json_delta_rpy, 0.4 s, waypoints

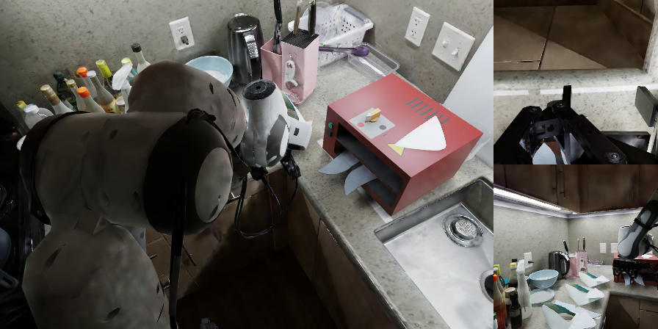R 563 -174 97, 13 -18 -98, 88 47 4, 66. Camera -11 -174 862, 60 13 -79, 8 -99 -10

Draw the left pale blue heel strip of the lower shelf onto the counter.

{"arm": {"position": {"x": 35.4, "y": -121.1, "z": -22.4}, "rotation": {"roll": -2.3, "pitch": 0.1, "yaw": 5.3}}}
